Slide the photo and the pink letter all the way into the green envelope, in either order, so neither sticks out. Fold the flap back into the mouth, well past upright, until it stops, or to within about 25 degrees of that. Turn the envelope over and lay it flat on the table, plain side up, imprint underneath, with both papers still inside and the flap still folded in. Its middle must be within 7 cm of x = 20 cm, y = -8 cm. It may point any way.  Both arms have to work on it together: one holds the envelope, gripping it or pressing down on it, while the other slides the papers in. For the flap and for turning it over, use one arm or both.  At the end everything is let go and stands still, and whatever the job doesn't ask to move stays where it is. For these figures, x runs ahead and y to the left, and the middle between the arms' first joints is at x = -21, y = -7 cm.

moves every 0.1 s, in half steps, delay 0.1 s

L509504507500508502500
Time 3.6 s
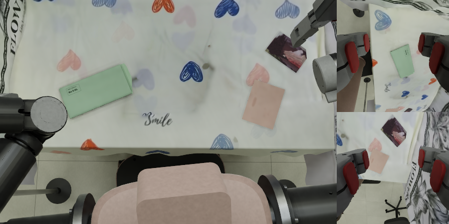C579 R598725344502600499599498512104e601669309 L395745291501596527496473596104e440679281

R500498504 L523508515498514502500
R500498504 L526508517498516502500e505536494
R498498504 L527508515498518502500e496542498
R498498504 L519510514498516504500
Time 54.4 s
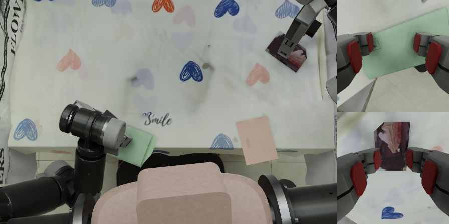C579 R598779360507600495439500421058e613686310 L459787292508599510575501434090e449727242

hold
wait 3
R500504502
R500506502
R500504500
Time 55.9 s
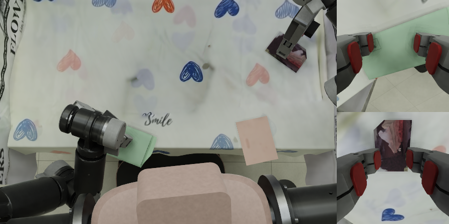C579 R598781360507600495439500421058e612686310 L459787292508599510575501434090e449727242

R500504500
R500504500
R500504502
R500504500
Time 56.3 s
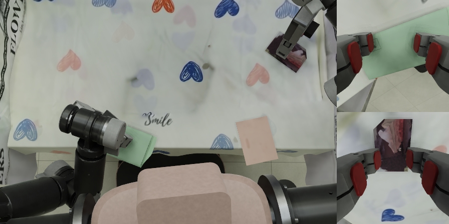C579 R598782361507600495439500421058e612687310 L459787292508599510575501434090e449727242

R500504500
R500506500
R498504502
R500504500
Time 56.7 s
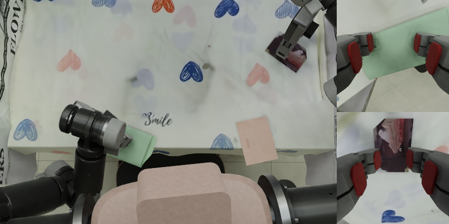C579 R598783361507600495439500421058e612687310 L459787292508599510575501434090e449727242

R500504500
R500506502
R502506500
R500504500
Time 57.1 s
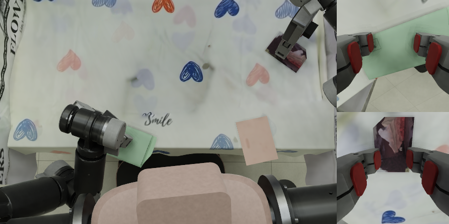C579 R598784361507600495439500421058e611687310 L459787292508599510575501434090e449727242

R500504502
hold
R500504500
R500506500
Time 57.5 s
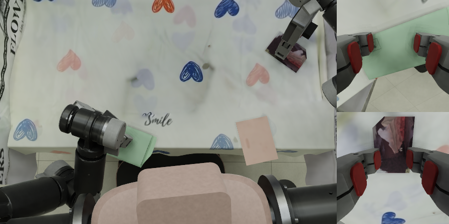C579 R598784361507600496439501421058e611687310 L459787292508599510575501434090e449727242

R500504500
R500504500500500502500
R500504500
R500504500
